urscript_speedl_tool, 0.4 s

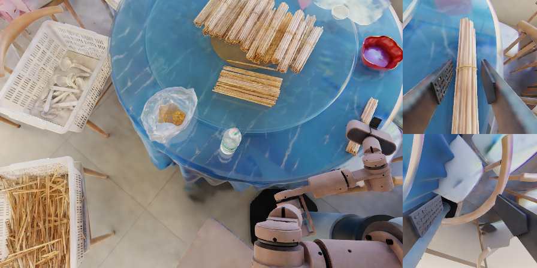R 966 846 297, 2 100 3, 100 -2 -8, 82. L 649 929 313, 47 67 57, 84 -15 -52, 40. Camera 982, -2 96 28, 100 2 0

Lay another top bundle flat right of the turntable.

speedl(in_tool([0.000, 0.000, 0.000, 0.00, 0.00, 0.00]), a=5) # right
rq_move(1) # right
speedl(in_tool([0.069, 0.008, -0.065, 0.01, 0.00, 0.00]), a=5) # left
rq_move(133) # left
